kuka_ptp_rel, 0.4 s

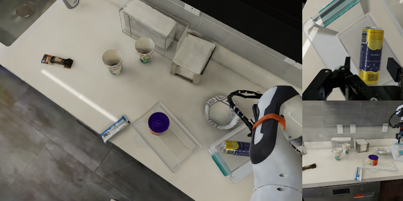R joints -18 23 -5 -97 5 102 48, 536 -207 154, -27 17 -95, 93 30 -21, 64. Camera 298 95 959, 31 11 -94, 35 -94 1

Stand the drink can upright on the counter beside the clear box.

PTP_REL {A1 -0.29, A2 1.03, A3 -0.18, A4 1.32, A5 0.31, A6 -0.37, A7 0.53}
GRIP(65.2)
